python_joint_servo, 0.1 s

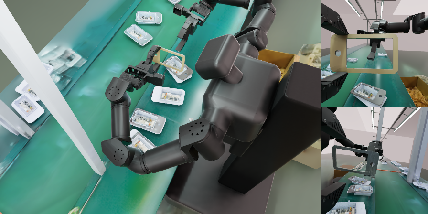R joints 47 -80 -46 -101 -129 73 37, 312 -236 289, 7 99 -14, 12 -15 -98, 108. L joints -60 32 -65 -98 -20 -31 -26, 375 -170 272, 0 -98 -21, -4 21 -98, 94. Camera -8 586 1219, 23 -45 -86, -90 -44 -1
right.servo_j([0.820, -1.397, -0.798, -1.761, -2.255, 1.282, 0.651])
right.gripper.move(0.108)
left.servo_j([-1.046, 0.560, -1.139, -1.717, -0.345, -0.546, -0.455])
left.gripper.move(0.094)

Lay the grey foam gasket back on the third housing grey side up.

right.servo_j([0.858, -1.546, -0.700, -1.727, -2.315, 1.224, 0.790])
left.servo_j([-1.011, 0.538, -1.103, -1.677, -0.404, -0.597, -0.303])
left.gripper.move(0.088)
